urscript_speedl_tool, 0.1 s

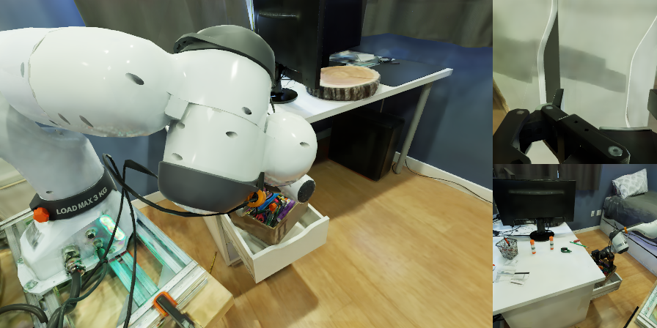R -31 533 775, -45 25 86, -12 -97 22, 82. Camera 438, -5 58 81, 100 9 0

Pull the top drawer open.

speedl(in_tool([0.002, -0.004, -0.004, 0.00, 0.00, 0.00]), a=5)
rq_move(16)
